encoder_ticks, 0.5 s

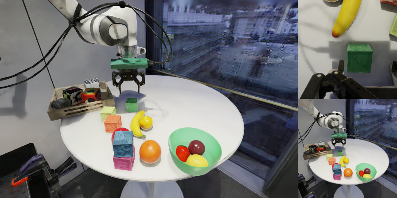R joints 3 19 3 -115 1 135 -45, 599 73 107, 0 2 -100, -79 61 1, 80. Camera 253 -419 400, 60 63 -48, 72 -69 -1
2086,2268,2086,737,2063,3589,1531,80

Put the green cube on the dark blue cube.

2107,2328,2081,787,2043,3592,1573,80
